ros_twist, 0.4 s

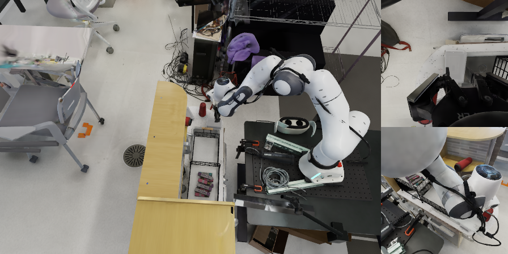R 516 -312 83, 0 5 -100, -4 100 5, 43. Camera 572 594 1469, 6 -51 -86, -99 -12 0

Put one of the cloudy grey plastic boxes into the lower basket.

twist: {linear: {x: 0.010, y: -0.003, z: -0.050}, angular: {x: 0.00, y: 0.00, z: -0.07}}
gripper: {position: 0.080}
